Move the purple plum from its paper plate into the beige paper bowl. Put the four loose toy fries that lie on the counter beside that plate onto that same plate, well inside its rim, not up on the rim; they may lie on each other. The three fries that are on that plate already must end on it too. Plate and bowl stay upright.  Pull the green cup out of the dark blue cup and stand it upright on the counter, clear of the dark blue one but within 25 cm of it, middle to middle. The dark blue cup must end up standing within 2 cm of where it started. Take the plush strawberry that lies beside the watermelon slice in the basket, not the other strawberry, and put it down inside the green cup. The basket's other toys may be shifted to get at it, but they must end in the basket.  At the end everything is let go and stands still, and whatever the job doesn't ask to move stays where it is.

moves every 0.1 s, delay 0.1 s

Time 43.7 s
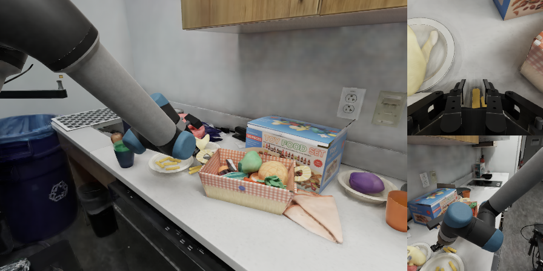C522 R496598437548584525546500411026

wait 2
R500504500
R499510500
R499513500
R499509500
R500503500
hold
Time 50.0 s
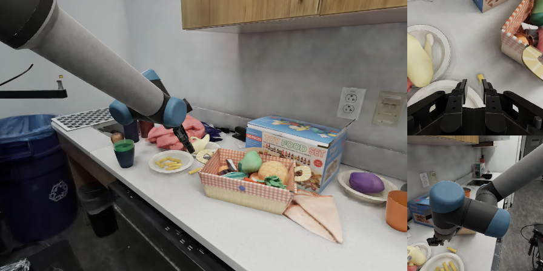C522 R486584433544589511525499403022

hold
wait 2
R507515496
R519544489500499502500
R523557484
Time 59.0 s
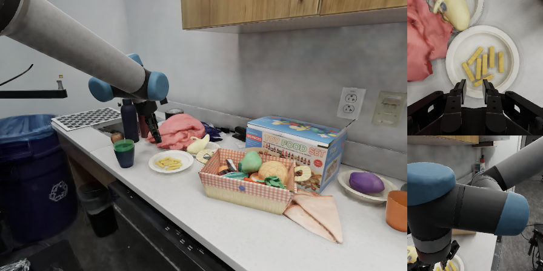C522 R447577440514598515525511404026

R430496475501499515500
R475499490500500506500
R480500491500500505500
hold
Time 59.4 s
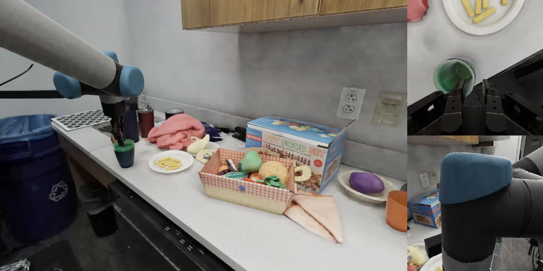C522 R423575432496598517524517404026

R499502499
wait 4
R499507502
R498518506
R498523507
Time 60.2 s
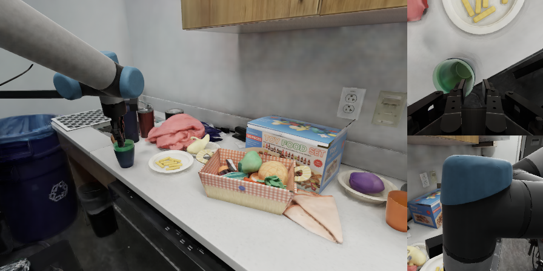C522 R423577432496598517524518404026

R498516504
R499506501
hold
hold
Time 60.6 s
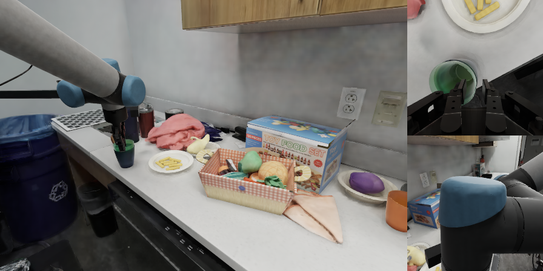C522 R422581433496598517524518404026

hold
R500501500500500500474
R500501500500500500474
R500501500500500500475
R500500500499500500490
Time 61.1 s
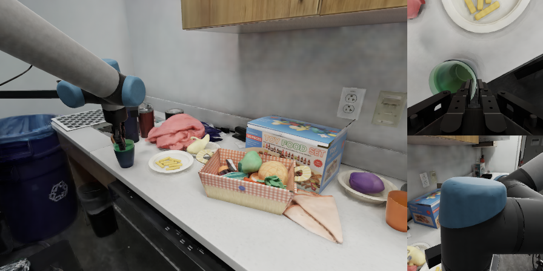C522 R422582433495598517524518404003

hold
hold
R500476500
R500452500
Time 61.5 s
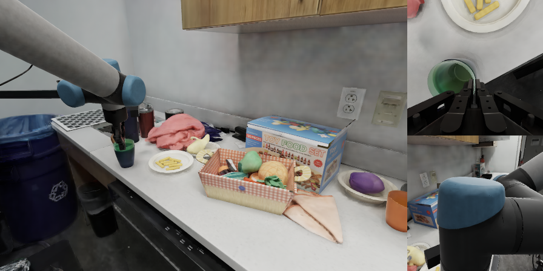C522 R422581433495599516524517404003

R504434497501498500497
R508435494501496500497
R521441485501489500497
R531446477500483499497
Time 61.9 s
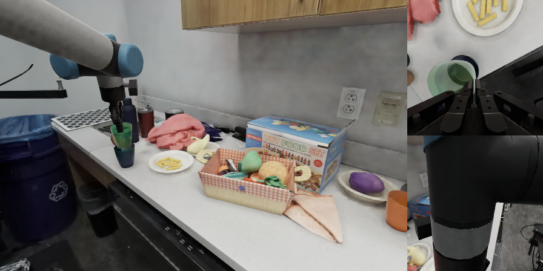C522 R424561432495599516527517405003

R538451471500478499497
R538451471500478500497
R525467482501486500497
R511484492501494500497
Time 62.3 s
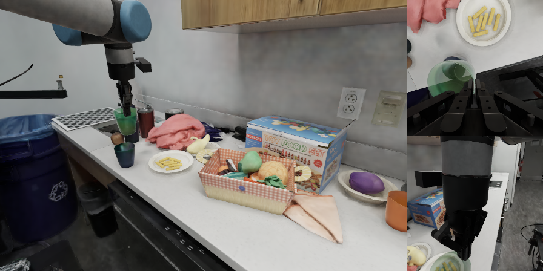C522 R438543422491599514552517416003

R500497499
R500497499
R500497499
R500497500
R500498500
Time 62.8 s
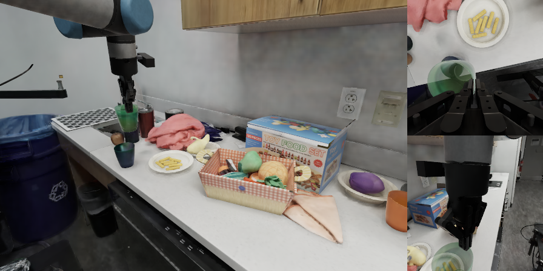C522 R438542421491599515552517416003

hold
hold
hold
R505506498
R518523494500497500497
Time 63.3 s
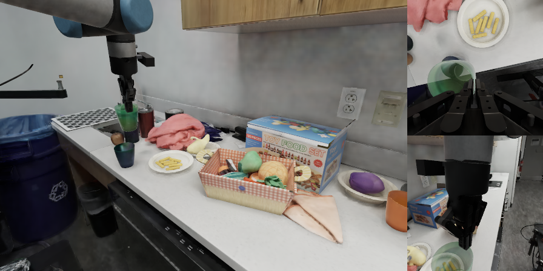C522 R438542421491599515552517416003

R534545486500494500497
R547565477499491500497
R551576468499490500497
R548578462500489500497
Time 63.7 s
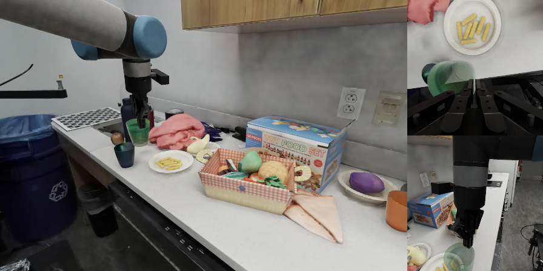C522 R450558416490599514558517420003

R540573459500489500497
R529559463500491501497
R518539475500494501497
R508519488
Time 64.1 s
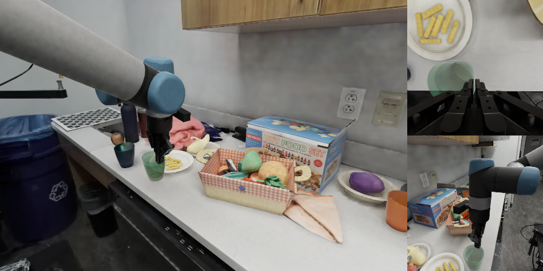C522 R464582403488599513567517428003

R502506497
R499503499
R499502500
R500502500
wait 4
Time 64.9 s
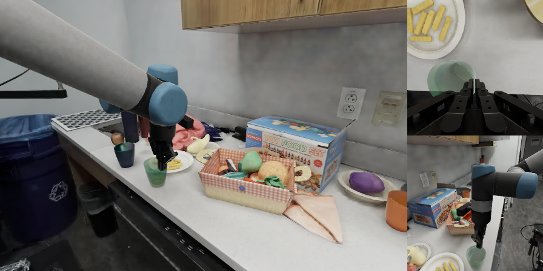C522 R465585401488598513568518429003

R500500500500500500540
R500500500500500500540
R500500500500500500540
R500500500500500500534
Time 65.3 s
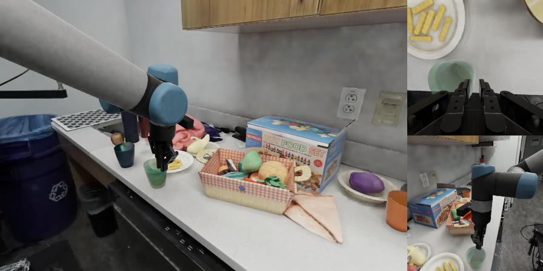C522 R465585401488598513568518429029

R505485498499499499521
R510471495499497499508
R521462493499492498500
R528466492499488498500
